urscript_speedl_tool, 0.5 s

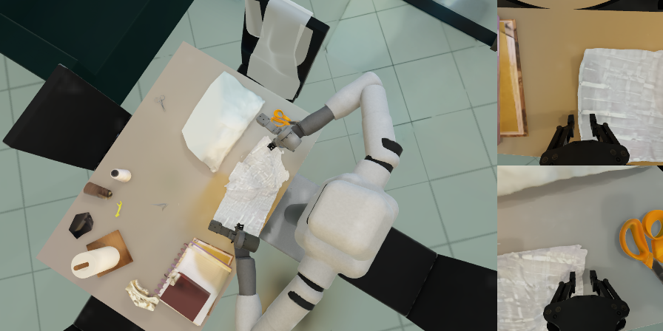R 114 1332 286, -16 98 15, 70 0 72, 25. L -57 1332 -113, -21 98 8, 36 0 93, 27. Camera 1356, 0 99 13, 100 0 0

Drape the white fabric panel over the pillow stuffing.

speedl(in_tool([-0.002, 0.001, 0.017, 0.00, 0.00, 0.00]), a=5) # right
rq_move(168) # right
speedl(in_tool([-0.005, 0.000, 0.019, 0.00, 0.00, 0.00]), a=5) # left
rq_move(168) # left
